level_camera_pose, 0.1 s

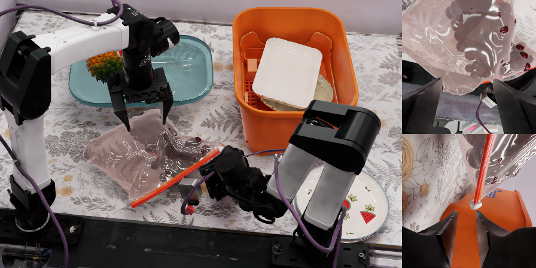R 58 1085 907, -39 41 82, -28 -90 32, 28. L -124 996 932, -1 100 5, 96 0 26, 70. Camera 1145, 0 74 67, 100 0 0
R514771477461541582472410532028 L469749483499600505596500526070

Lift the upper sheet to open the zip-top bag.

R514771477462542583472410533028 L469748482498600505596500526069
